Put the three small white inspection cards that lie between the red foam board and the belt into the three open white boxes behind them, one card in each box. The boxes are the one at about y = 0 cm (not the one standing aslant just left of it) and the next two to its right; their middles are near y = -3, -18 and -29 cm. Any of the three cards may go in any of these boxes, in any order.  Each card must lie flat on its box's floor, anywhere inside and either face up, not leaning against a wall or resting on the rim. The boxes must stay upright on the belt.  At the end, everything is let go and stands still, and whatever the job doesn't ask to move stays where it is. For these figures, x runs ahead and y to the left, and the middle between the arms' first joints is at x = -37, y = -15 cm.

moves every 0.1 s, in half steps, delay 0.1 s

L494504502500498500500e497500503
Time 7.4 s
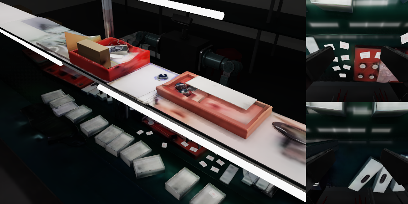C534 R407787693499600496424502565080e443772748 L564787557502600501425501566081e609771600

R500502503 L477514513500492500500e491502508
R500502503 L454530527501484499500e485506516
L437542540501478499500e477508525
L422548553501476499500e472510532
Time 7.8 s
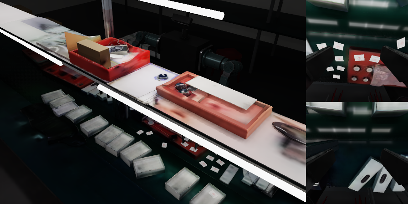C534 R407786693499600496424502565080e443772748 L557792561502600501419501558081e606772603

L412554567500472500500e469510538
L409554575499470499500e469510543
L410552582500472500500e468506542
L415546583499474501500e470506542
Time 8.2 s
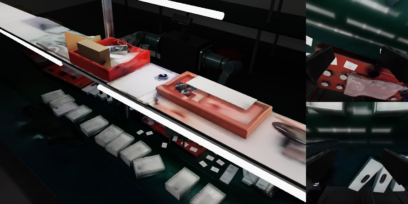C534 R407786693499600496424502565080e443772748 L541802573503600502409502541081e601774610

L424538580497476503500e473504539
L436528570498480504500e478502533
L453518555500486503500e483500526
L471508534499492501500e489500515
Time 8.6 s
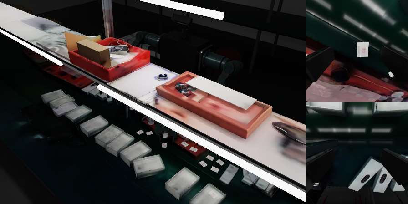C534 R407787694499600496424502565080e443772748 L523812591501600501402501522081e595775619

L490502509e497500503
hold
hold
hold
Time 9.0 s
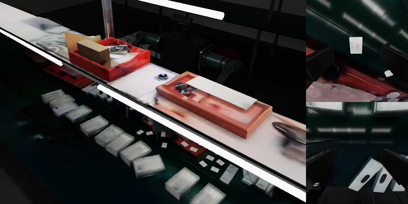C534 R407787694499600496424502565080e443772748 L521812595500600500402500520081e594775620

hold
L500510500500500500495
L501524501500498500495
L504528502500498500493e524504476
L504528502500500500493e526502466
L506526498499500499493
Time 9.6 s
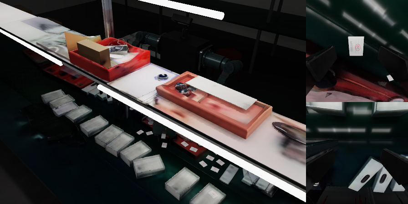C534 R407787694499600496424502565080e443772748 L521818595500600500402500518072e597776619

L504526499500500500493
L503516500500500500493
L501512499500500500493e513498475
L499516499500500500493e515496471
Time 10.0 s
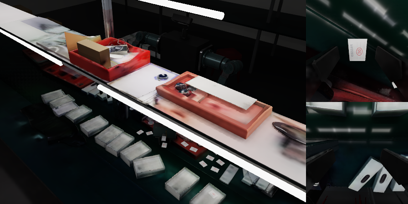C534 R407787694499600496424502565080e443772748 L522821595500600500402500518063e599776617

L503516497499500499493
L501514499500500500493
L500508500500500500493
L503504500500498500493e506500492
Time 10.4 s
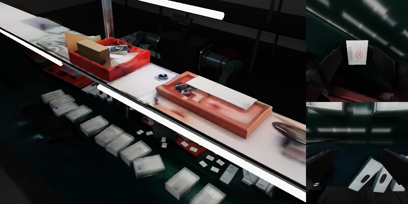C534 R407787694499600496424502565080e443772748 L521824595500600500402500519052e601776613

L500498503500500500493e503498492
L500500500500500500493
L500500500500500500493
L499506501500500500493
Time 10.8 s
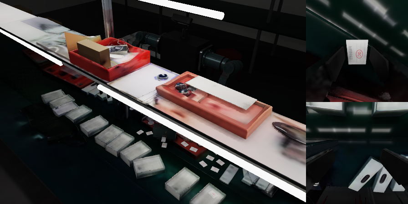C534 R407787694499600496424502565080e443772748 L521824595500600500402500519042e601776613

L500502500500500500493
L500500500500500500493
L500500500500500500493
L500500500500500500493
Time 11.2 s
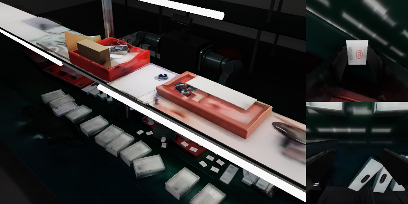C534 R407787694499600496424502565080e443772748 L521824595500600500402500519033e601776613

L500500500500500500493
L500500500500500500495
L500488500500500500495
L500476500500500500507
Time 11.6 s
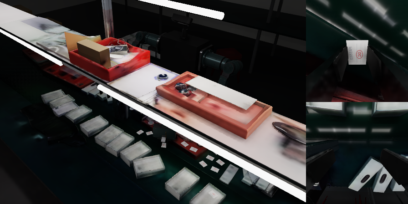C534 R407787694499600496424502565080e443772748 L521824595500600500402500519032e601776612

L500472500
L496474498490510504500
L497476497480522507500e522498473
L497474500481522506500e520496472
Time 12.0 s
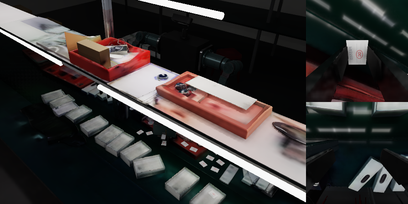C534 R407787694499600496424502565080e443772748 L521818595499600495403500524032e601775611

L499476496484518503500
L495476497494508502500
L493476498
L490474495
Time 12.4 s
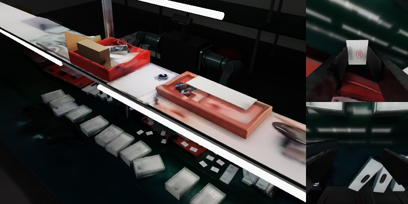C534 R407787694499600496424502565080e443772748 L521814594495599487406500534032e603774607

L490474495
L489474494
L486474493
L492484497
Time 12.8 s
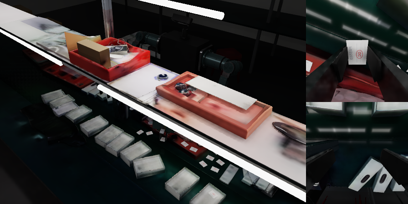C534 R407787694499600496424502565080e443772748 L519809593495599487406500533032e600773606

L497496500
hold
Le502496490
Le502496490
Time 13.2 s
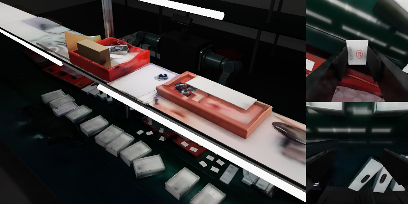C534 R407787694499600496424502565080e443772748 L518807593495599487406500534032e598772606

hold
hold
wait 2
L493500495e496496496
L474502488497500500500e481488493
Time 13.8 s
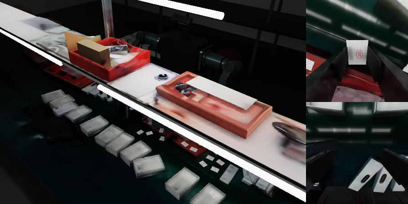C534 R407787694499600496424502565080e443772748 L518807593495599487406500533032e598771605

L450506477e465478491
L431506467497502500500e448468487
L419504460e437456486
L413500456499502501500e431448486
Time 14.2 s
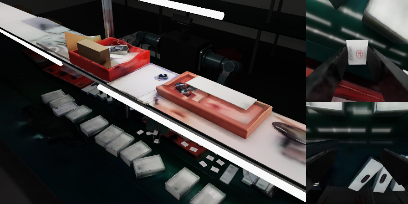C534 R407787694499600496424502565080e443772748 L506809587495599485406501534032e589766603

L411498456e430442487
L416494457499502499500e430436490
L426490461e435436493
L436488466499502501500e445440495
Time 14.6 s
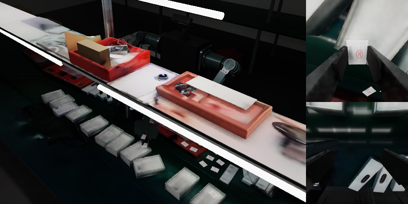C534 R407787694499600496424502565080e443772748 L488809578495599484407501536032e575754600

L452488473e459450499
L466490479e467460499
L479494489e482476500
L493496495e494492500
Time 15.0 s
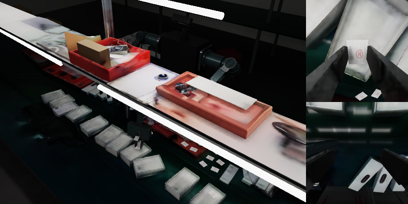C534 R407787694499600496424502565080e443772748 L478807573494599484407501537032e566744600

hold
hold
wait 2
L500512500
L500524503
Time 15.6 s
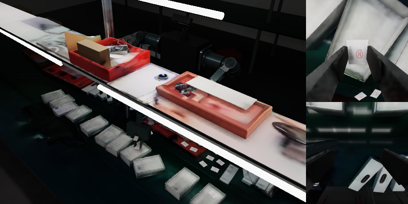C534 R407787694499600496424502565080e443772748 L477807573494599484407501537032e566743600

L500524503
L501522501e505494482
L501518501e507490478
L503516497
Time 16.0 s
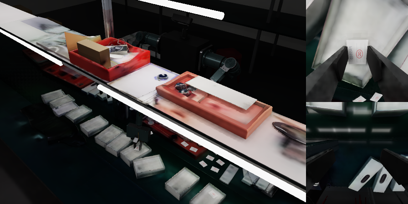C534 R407787694499600496424502565080e443772748 L477812575494599486407499537032e566743600

L500512497
L500508500500500500514
L500502500500500500514
Le503496492
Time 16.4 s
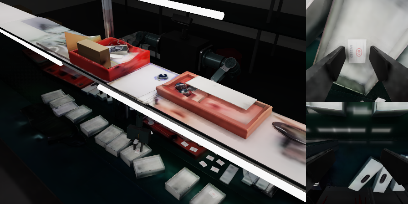C534 R407787694499600496424502565080e443772748 L477814573494599484407500537043e566742598

Le503496492
hold
hold
L501488501
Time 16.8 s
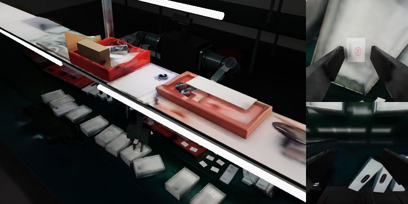C534 R407787694499600496424502565080e443772748 L477814574494599484407500537045e566741598

L500476500
L499480499
L500480503503510497500
L501476507507522496500e497474479
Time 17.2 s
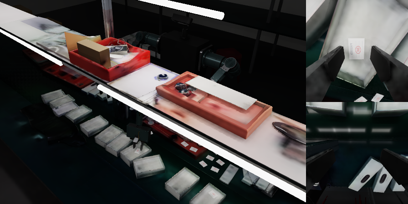C534 R407787694499600496424502565080e443772748 L477811574495599485408501539045e566740597

L498476507507522496500e499472477
L500488497500510497500
L500496497
hold
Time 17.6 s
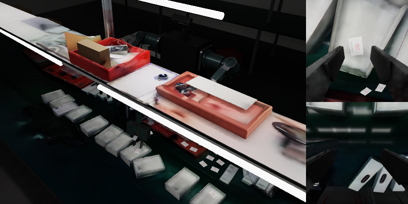C534 R407787694499600496424502565080e443772748 L477807574495599489413501549045e566736594

hold
hold
hold
L494512569504510496500e492512521
L491528719513534491500e479540567
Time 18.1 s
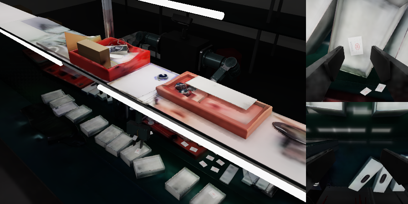C534 R407787694499600496424502565080e443772748 L477807577496599489413502550045e565738596

L500524823518552490500e474556603
L513508763515542492500e480542587
L511502615507518496500e493518538
L502500520
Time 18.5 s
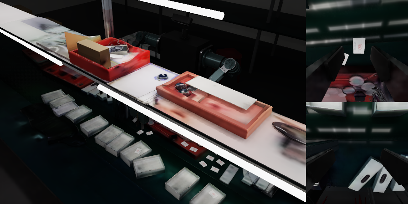C534 R407787694499600496424502565080e443772748 L478811627500600500430500572045e561745611

hold
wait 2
L500512500
L499524499
L500528497
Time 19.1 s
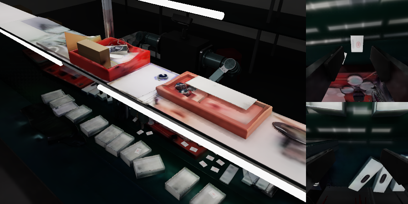C534 R407787694499600496424502565080e443772748 L478811629500600500431500572045e561746612

L500528497e505514512
L499528499e504512510
L501528501
L501526499
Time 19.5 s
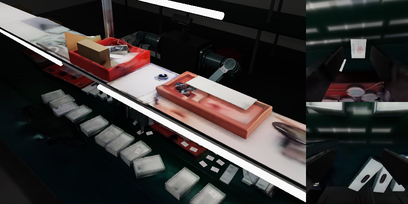C534 R407787694499600496424502565080e443772748 L477818628500600500431500572045e561747613

L500522500
L500518500
L500516500
L500514500
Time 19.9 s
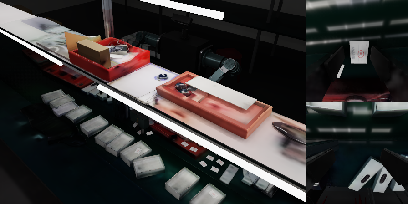C534 R407787694499600496424502565080e443772748 L477823627500600499431501572045e562747613

L500508500500500500495
L500502500500500500495
L500500500500500500493
L500500500500500500493
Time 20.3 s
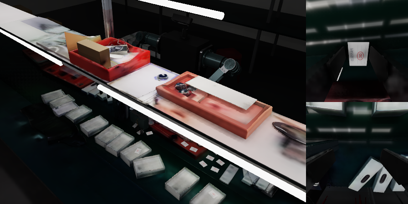C534 R407787694499600496424502565080e443772748 L477824628500600500431500572040e561747613

L500500500500500500493
L500500500500500500493
L500500500500500500493
L500500500500500500493
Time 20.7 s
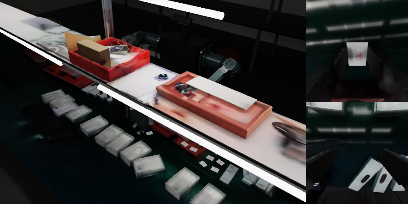C534 R407787694499600496424502565080e443772748 L477824628500600500431500572032e561747613

L500500500500500500495
L500500500500500500495
L500488500500500500507
L500476500
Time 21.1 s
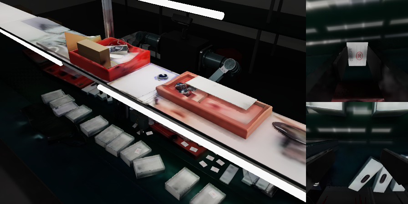C534 R407787694499600496424502565080e443772748 L477824628500600500431500572032e561747613

L500474500
L500484500e503506503
L497484497489504512500e524532503
L496478498481508524500
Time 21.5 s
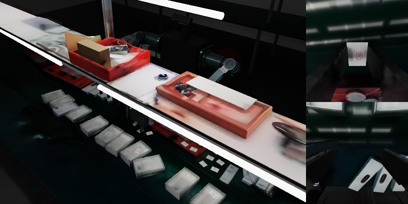C534 R407787694499600496424502565080e443772748 L477819627498600497431501573032e563748613

L499480501478508527500
L497478497477506525500
L496478496482506522500e537546521
L496478496486506518500e531542529
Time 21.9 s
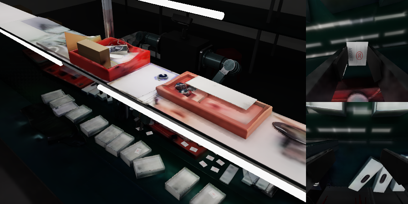C534 R407787694499600496424502565080e443772748 L476813626479596481435500576032e570756611

L496482498495502507500
L495480494
L495486494e499508523
L499496499e504514526
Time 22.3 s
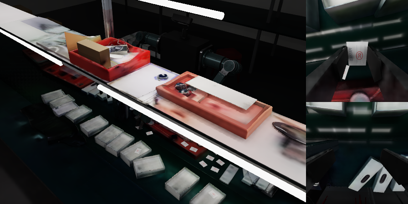C534 R407787694499600496424502565080e443772748 L475809625473594477437500577032e573760614

L501500504
hold
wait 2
L486500491e493492495
L458500465497502503500e477472486
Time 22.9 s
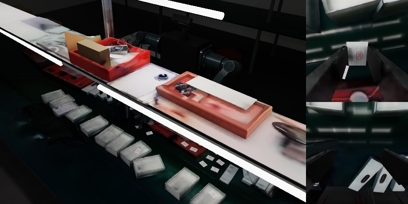C534 R407787694499600496424502565080e443772748 L474808625473594478437500577032e573762617

L430496436494504502500e459450475
L416490414494502502500e448430471
L415480407495500507500e449426473
L433478415494498505500e459434478
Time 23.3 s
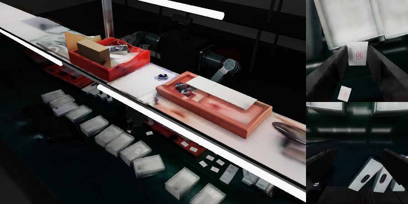C534 R407787694499600496424502565080e443772748 L459809611471593476438501579032e565751612

L461484444e474456488
L484490476e490482495
L495494497
hold
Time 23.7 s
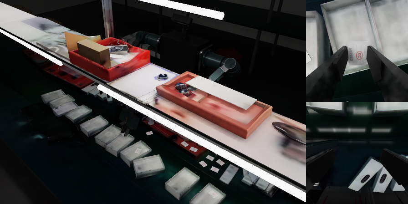C534 R407787694499600496424502565080e443772748 L452805601469591474438501578032e560742610

hold
hold
L501512501
L500524503
L500528506
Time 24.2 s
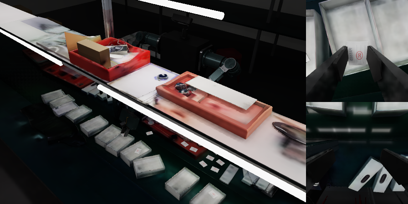C534 R407787694499600496424502565080e443772748 L452807601469591474438501578032e560742610

L500526506
L501516501
L500510500
L500512500
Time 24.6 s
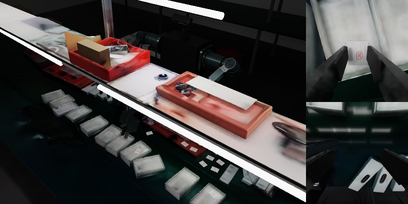C534 R407787694499600496424502565080e443772748 L451811602469591474438501578032e560743611

L501508499501500501514e504508504
L500502500501500501513
hold
hold
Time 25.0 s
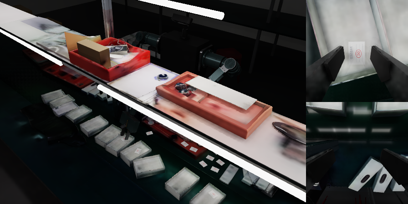C534 R407787694499600496424502565080e443772748 L452813602468591475438500578045e560744611

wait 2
L500488500
L500476500
L500478500
L501478501503504495500
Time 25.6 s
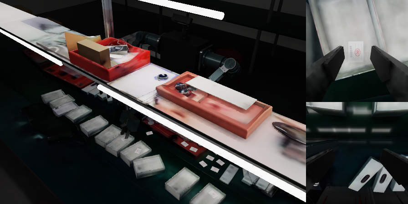C534 R407787694499600496424502565080e443772748 L452810603468591475438500578045e560743611

L501474501506508489500
L497480500503506495500
L503480497500506494500
L511478506505508490500
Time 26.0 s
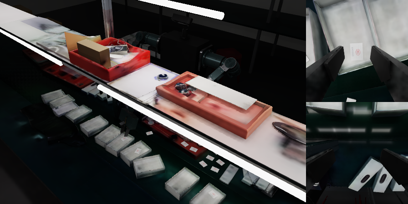C534 R407787694499600496424502565080e443772748 L451806603471593478441501580045e558738609

L505480503505506493500
L501492499
hold
hold
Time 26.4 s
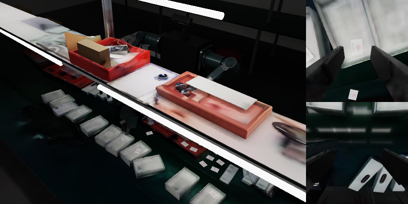C534 R407787694499600496424502565080e443772748 L453803604476595482444501583045e557735607

hold
L508504506500502497500e504506499
L534516523503506492500e516522494
L568528544509510486500e533544487
L595536560513514481500e546560483
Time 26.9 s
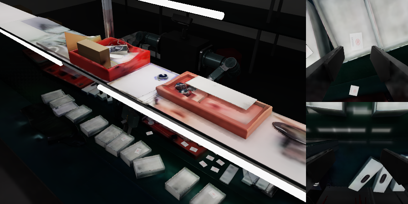C534 R407787694499600496424502565080e443772748 L459805607479597485447502585045e559738607

L614536565513518478500e553564485
L624530564514520480500e560566487
L618524558513518481500e557558489
L598516544510514484500e546544494
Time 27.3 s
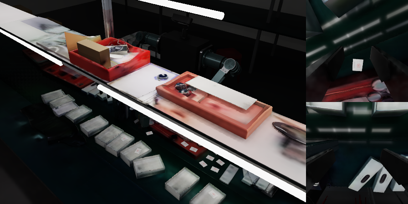C534 R407787694499600496424502565080e443772748 L483811621494600496459501591045e569750604

L561508524505510490500e529526496
L521502511e511510498
L504502502
hold
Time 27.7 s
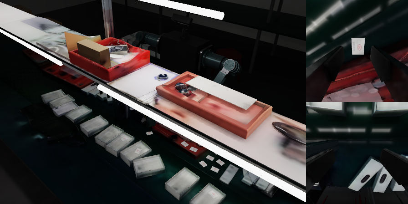C534 R407787694499600496424502565080e443772748 L494813625500600499465500593045e575756603

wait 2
L500512503
L500524503
L501528501e509526532
L503528500e510532539
